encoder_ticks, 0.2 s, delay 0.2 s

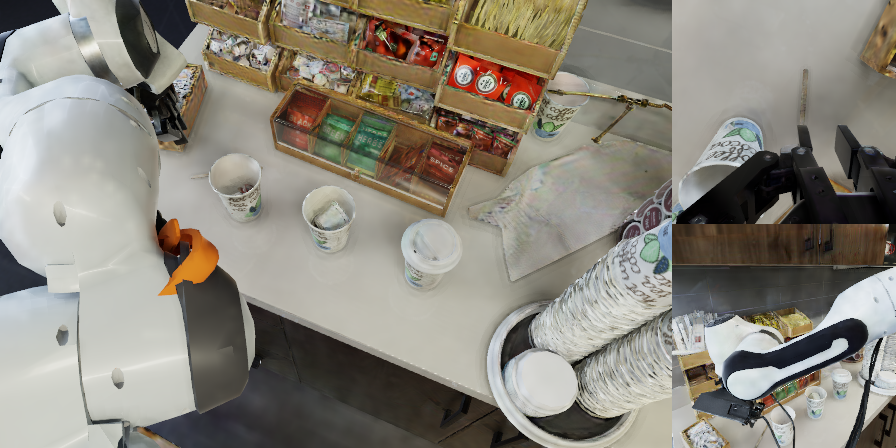R joints 22 29 21 -85 -19 112 100, 561 412 141, 7 -10 -99, 80 60 0, 25. Camera 196 -82 848, 41 22 -88, 46 -89 0
2303,2379,2282,1085,1836,3318,3180,25

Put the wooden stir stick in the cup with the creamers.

2299,2403,2274,1057,1825,3369,3184,26
